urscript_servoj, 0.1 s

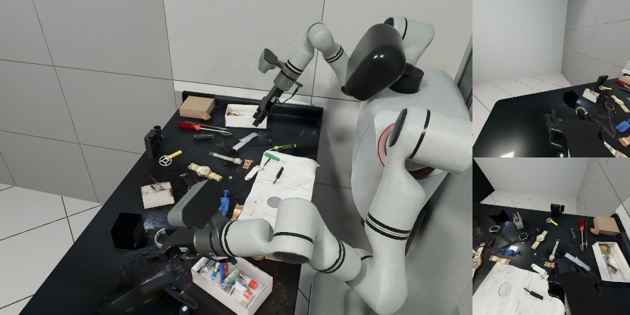R joints 19 99 -73 -123 -137 -109 190, 367 -272 158, 50 13 -86, 22 -98 -2, 41. L joints -10 -112 45 115 128 89 -150, 432 332 216, 80 -21 -56, -26 -97 0, 63. Camera 154 758 804, 21 -76 -61, -97 -26 -1
servoj([0.3349, 1.7286, -1.2690, -2.1516, -2.3952, -1.8942, 3.3236]) # right
rq_move(90) # right
servoj([-0.1721, -1.9597, 0.7814, 2.0022, 2.2376, 1.5482, -2.6214]) # left
rq_move(0) # left

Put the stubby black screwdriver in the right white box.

servoj([0.4530, 1.7064, -1.3090, -2.0830, -2.3974, -1.9939, 3.3792]) # right
rq_move(101) # right
